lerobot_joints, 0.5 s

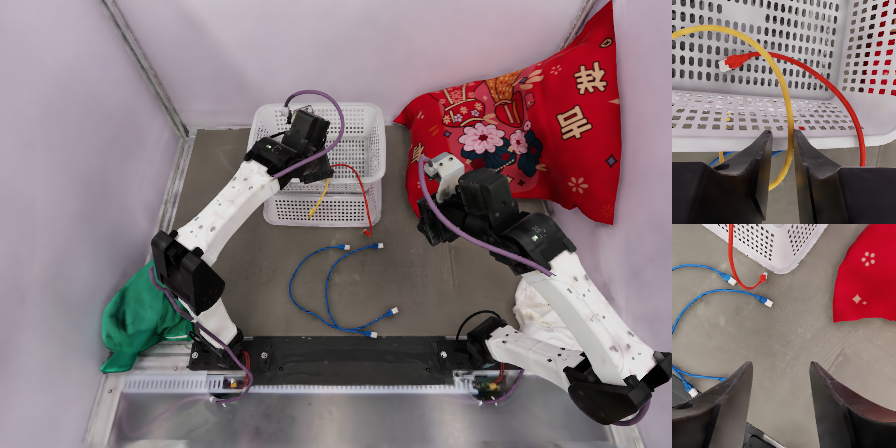R joints 34 56 72 -54 2 0, 223 -164 277, 65 41 -64, 53 -85 0, 46. L joints -35 99 101 -51 -14 -41, 379 66 242, 66 -16 -74, 9 -95 29, 16. Camera -160 5 951, 49 4 -87, 0 -100 -4
{"right_j1.pos": 33.6, "right_j2.pos": 55.6, "right_j3.pos": 71.5, "right_j4.pos": -54.3, "right_j5.pos": 1.7, "right_j6.pos": 0.3, "right_grip.pos": 53, "left_j1.pos": -35.5, "left_j2.pos": 99.3, "left_j3.pos": 101.4, "left_j4.pos": -51.1, "left_j5.pos": -14.2, "left_j6.pos": -40.8, "left_grip.pos": 19}

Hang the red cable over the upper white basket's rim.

{"right_j1.pos": 33.8, "right_j2.pos": 55.7, "right_j3.pos": 71.4, "right_j4.pos": -53.7, "right_j5.pos": 2.6, "right_j6.pos": 0.9, "right_grip.pos": 54, "left_j1.pos": -36.3, "left_j2.pos": 98.3, "left_j3.pos": 104.8, "left_j4.pos": -55.5, "left_j5.pos": -14.4, "left_j6.pos": -42.2, "left_grip.pos": 28}
